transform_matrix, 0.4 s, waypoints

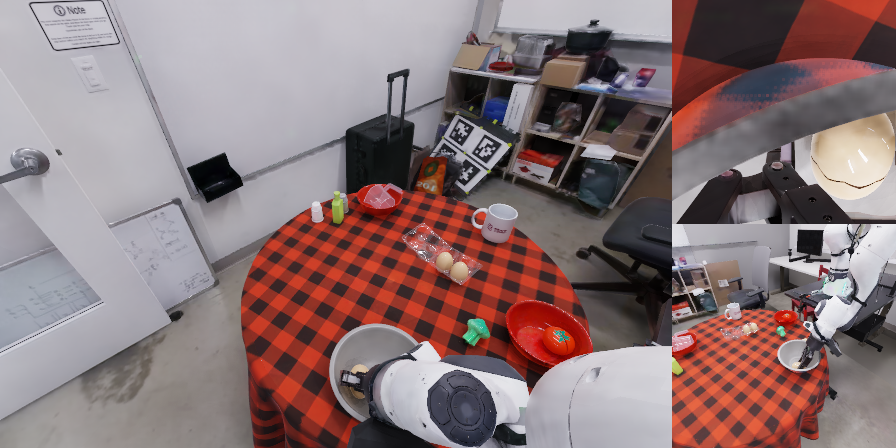R 549 235 28, 51 -11 -85, 71 62 34, 60. Camera 365 443 674, 58 -51 -63, -69 -73 -5
matrix: -0.494 0.705 0.509 0.549 0.776 0.622 -0.108 0.235 -0.392 0.341 -0.854 0.028; gripper: 0.060

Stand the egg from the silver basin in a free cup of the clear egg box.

matrix: -0.494 0.706 0.507 0.547 0.776 0.622 -0.109 0.233 -0.392 0.340 -0.855 0.028
